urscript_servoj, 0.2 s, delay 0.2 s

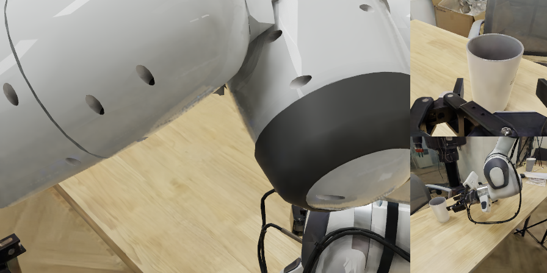R joints -36 61 24 -111 115 133 1, 641 45 110, 73 60 -32, 63 -78 -2, 84. Camera -7 -395 815, 51 61 -60, 77 -64 0
servoj([-0.6288, 1.0591, 0.4209, -1.9300, 2.0017, 2.3129, 0.0252])
rq_move(1)

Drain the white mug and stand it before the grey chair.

servoj([-0.6366, 1.0390, 0.4200, -1.9539, 1.9995, 2.2993, 0.0128])
rq_move(0)
